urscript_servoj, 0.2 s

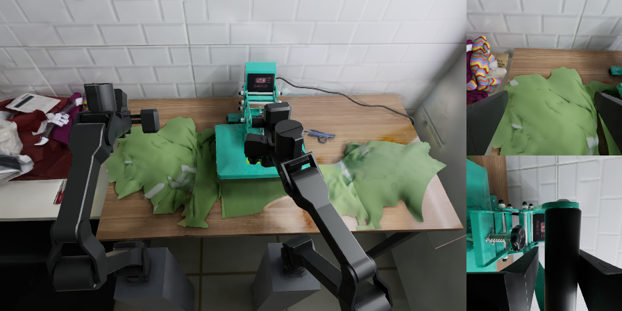R joints 20 49 48 -15 11 -84, 312 -152 308, 95 14 -27, 27 0 96, 31. L joints 0 70 74 -44 0 -1, 353 229 293, 78 0 -63, 0 -100 1, 86. Camera -182 -36 895, 55 -3 -83, -4 -100 0
servoj([0.3548, 0.8517, 0.8301, -0.2550, 0.1996, -1.4721]) # right
rq_move(163) # right
servoj([0.0057, 1.2141, 1.2983, -0.7673, 0.0081, -0.0090]) # left
rq_move(1) # left

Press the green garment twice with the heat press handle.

servoj([0.3655, 0.8191, 0.7611, -0.2355, 0.2101, -1.4663]) # right
rq_move(164) # right
rq_move(0) # left
